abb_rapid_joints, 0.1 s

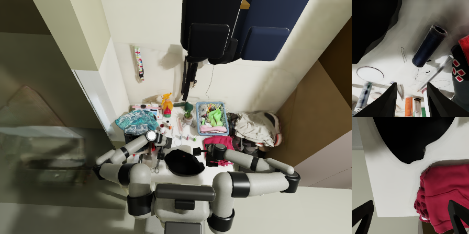R joints -55 72 -75 -142 -6 58 -58, 301 -181 148, -1 0 -100, 100 -2 -1, 89. L joints -29 48 -46 -115 -76 -45 -61, 429 95 66, 32 -5 -95, 15 99 0, 35. Camera -140 40 1215, 57 -1 -82, 2 -100 3
T_ROB_R: MoveAbsJ [-54.7,72.3,-74.6,-141.5,-6.0,58.4,-57.8], vmax, fine, tool0;
T_ROB_R: g_MoveTo 89.3;
T_ROB_L: MoveAbsJ [-29.0,48.1,-45.7,-114.8,-76.2,-45.2,-61.0], vmax, fine, tool0;
T_ROB_L: g_MoveTo 35.4;

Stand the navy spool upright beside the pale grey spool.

T_ROB_L: MoveAbsJ [-27.6,52.3,-46.9,-119.0,-86.1,-48.9,-53.7], vmax, fine, tool0;
T_ROB_L: g_MoveTo 36.9;
